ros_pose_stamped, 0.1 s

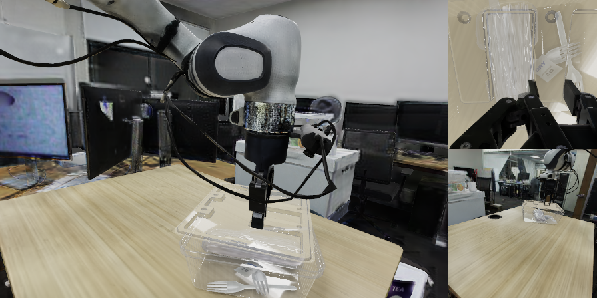R 537 -398 115, 0 1 -100, -94 -34 0, 34. Camera 141 -591 341, 79 57 -21, 59 -81 5
pose: {position: {x: 0.5374, y: -0.3979, z: 0.1151}, orientation: {x: -0.817, y: 0.576, z: 0.004, w: 0.002}}
gripper: {position: 0.0337}

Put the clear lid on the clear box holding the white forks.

pose: {position: {x: 0.5414, y: -0.4011, z: 0.1075}, orientation: {x: -0.820, y: 0.572, z: 0.003, w: 0.002}}
gripper: {position: 0.0000}
